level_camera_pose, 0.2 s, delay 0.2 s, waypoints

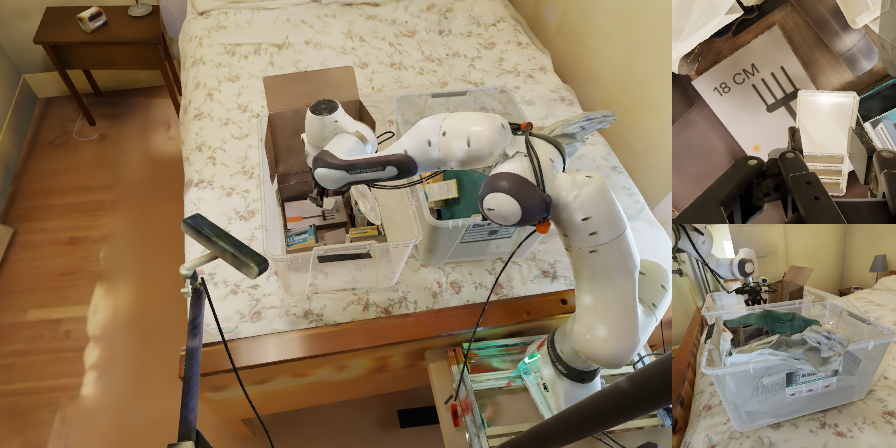R -38 1023 800, -3 100 1, -38 0 -92, 36. Camera 1103, 0 82 57, 100 0 0
R491756450497600501462500408036

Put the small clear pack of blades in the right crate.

R496738449495600506444502417000
